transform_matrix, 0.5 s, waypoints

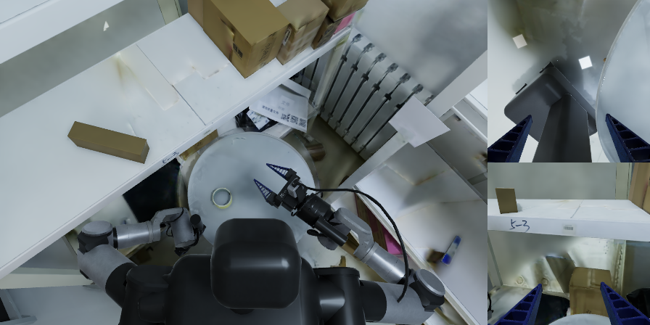R 359 -61 457, 62 79 3, 79 -62 -3, 66. L 178 213 89, -6 5 -100, 76 -64 -8, 84. Camera 48 -12 1430, 34 1 -94, 0 -100 -1
right matrix: 0.008 0.788 0.616 0.359 -0.043 -0.615 0.787 -0.061 0.999 -0.033 0.029 0.457; gripper: 0.066
left matrix: 0.643 0.763 -0.058 0.178 0.766 -0.641 0.050 0.213 0.000 -0.077 -0.997 0.089; gripper: 0.084

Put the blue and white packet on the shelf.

right matrix: 0.119 0.505 0.855 0.321 0.040 -0.862 0.505 -0.244 0.992 -0.026 -0.123 0.401; gripper: 0.065
left matrix: 0.643 0.764 -0.058 0.178 0.766 -0.641 0.049 0.213 0.001 -0.076 -0.997 0.089; gripper: 0.085
